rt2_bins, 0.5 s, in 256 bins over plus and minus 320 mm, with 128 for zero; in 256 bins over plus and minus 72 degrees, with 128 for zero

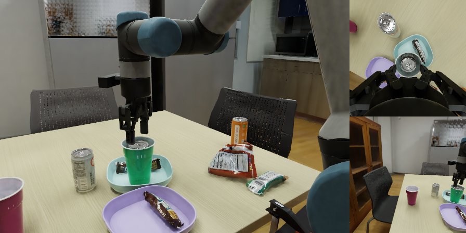R 569 45 145, 0 0 -100, 50 -87 0, 72. Camera 17 401 389, 72 -63 -28, -66 -75 0

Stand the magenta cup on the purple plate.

0 127 135 141 131 122 134 0
